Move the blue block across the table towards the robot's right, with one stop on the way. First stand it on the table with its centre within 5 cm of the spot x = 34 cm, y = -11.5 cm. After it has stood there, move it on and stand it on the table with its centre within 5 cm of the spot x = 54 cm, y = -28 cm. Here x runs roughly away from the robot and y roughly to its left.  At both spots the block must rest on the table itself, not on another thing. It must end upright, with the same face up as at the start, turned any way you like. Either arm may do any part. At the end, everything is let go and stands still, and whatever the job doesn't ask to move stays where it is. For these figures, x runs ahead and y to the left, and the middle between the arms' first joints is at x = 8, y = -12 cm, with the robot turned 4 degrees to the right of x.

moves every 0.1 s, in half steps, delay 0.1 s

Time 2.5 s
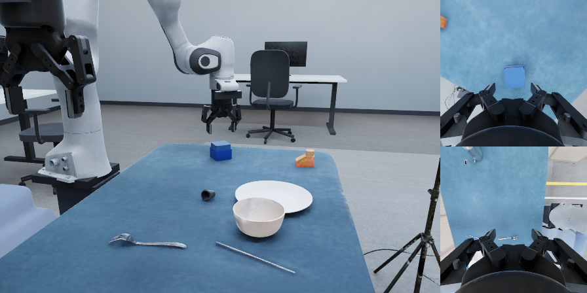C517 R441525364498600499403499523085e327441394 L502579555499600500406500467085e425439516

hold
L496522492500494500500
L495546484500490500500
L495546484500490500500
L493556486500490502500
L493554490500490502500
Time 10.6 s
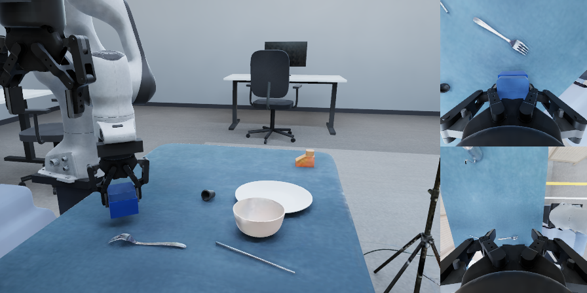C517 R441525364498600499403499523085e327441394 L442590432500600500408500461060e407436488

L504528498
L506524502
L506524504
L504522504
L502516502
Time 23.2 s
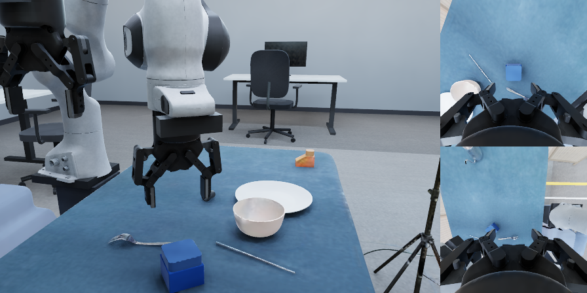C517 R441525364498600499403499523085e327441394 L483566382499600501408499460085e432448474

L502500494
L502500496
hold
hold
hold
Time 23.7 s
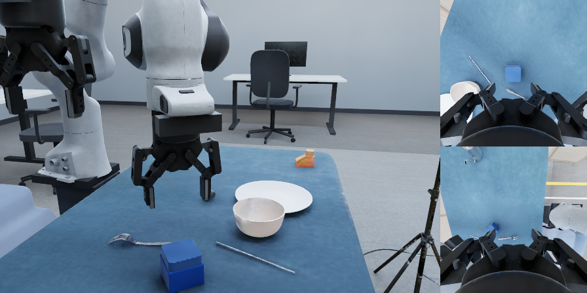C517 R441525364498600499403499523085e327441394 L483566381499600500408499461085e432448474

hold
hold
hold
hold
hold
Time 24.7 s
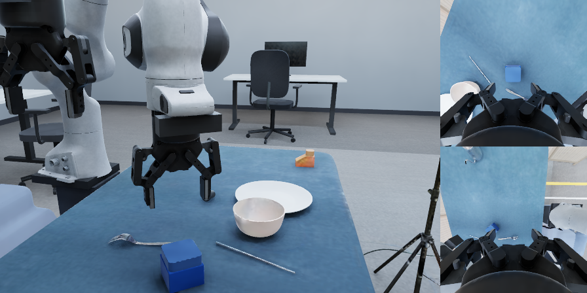C517 R441525364498600499403499523085e327441394 L483566381499600500408499461085e432448474

done
